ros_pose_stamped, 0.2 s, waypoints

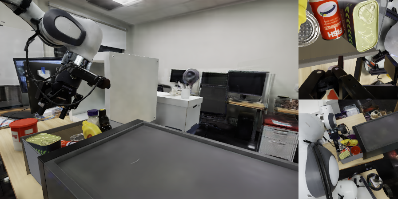R 332 -72 184, -44 10 -89, -90 -6 44, 65. Camera 136 -599 350, 81 55 -21, 57 -82 4
pose: {position: {x: 0.3319, y: -0.0720, z: 0.1845}, orientation: {x: 0.701, y: -0.674, z: -0.199, w: 0.121}}
gripper: {position: 0.0654}

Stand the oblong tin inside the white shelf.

pose: {position: {x: 0.3167, y: -0.1317, z: 0.1784}, orientation: {x: 0.736, y: -0.637, z: -0.222, w: -0.053}}
gripper: {position: 0.0657}
